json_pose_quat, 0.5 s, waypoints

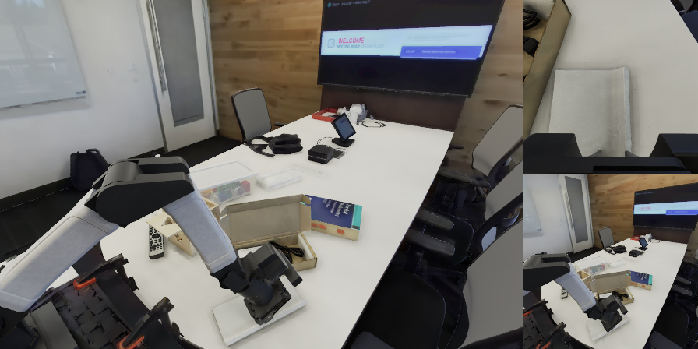R 401 -223 17, 50 -15 -85, -41 -91 -7, 27. Camera 66 -485 652, 70 55 -46, 62 -78 -1
{"arm": {"position": [0.401, -0.223, 0.017], "rotation": [0.021, 0.939, -0.210, 0.270], "gripper": 0.027}}

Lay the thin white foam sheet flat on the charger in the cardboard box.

{"arm": {"position": [0.395, -0.222, 0.017], "rotation": [0.008, 0.939, -0.221, 0.263], "gripper": 0.007}}
